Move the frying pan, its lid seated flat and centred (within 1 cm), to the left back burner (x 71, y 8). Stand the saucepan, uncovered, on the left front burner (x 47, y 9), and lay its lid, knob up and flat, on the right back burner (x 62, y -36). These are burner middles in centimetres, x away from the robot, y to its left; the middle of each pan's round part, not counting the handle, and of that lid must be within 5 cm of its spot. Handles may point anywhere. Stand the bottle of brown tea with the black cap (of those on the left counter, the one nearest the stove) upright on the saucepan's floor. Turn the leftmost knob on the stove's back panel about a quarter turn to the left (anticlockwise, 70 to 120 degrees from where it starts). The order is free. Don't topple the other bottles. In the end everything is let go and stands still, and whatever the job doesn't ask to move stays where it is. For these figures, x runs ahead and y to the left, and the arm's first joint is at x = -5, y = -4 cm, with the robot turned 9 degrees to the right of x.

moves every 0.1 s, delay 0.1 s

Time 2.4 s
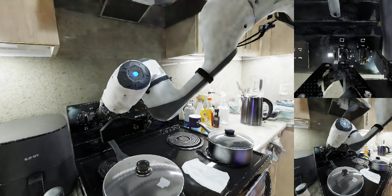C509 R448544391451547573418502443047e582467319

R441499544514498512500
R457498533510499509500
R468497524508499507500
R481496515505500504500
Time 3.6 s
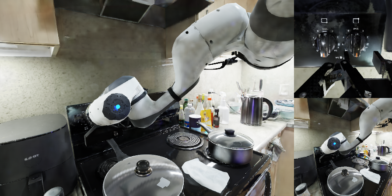C509 R429543405443527577420500440043e570482332

hold
hold
hold
R493504509
R488506516
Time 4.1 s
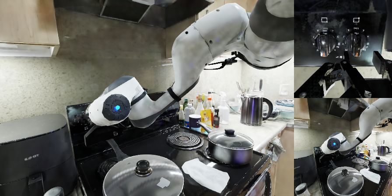C509 R429543406443526578420500441043e569483332

R484509520
R485509516
R485510515499499498495
R486508513500498497495
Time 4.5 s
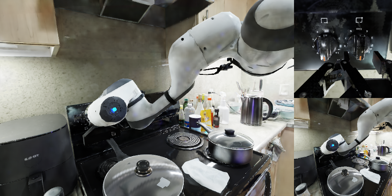C509 R426545411444526579418498442042e566487334

R487506512500498497500
R488506510499498498500
R489505509499498498500
R490505508499497497500
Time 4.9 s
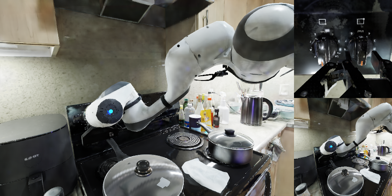C509 R423546414444525579418498443038e564491336

R490505508499497497500
R491506508499497497500
R493505506499498498500
R494505503498498498500
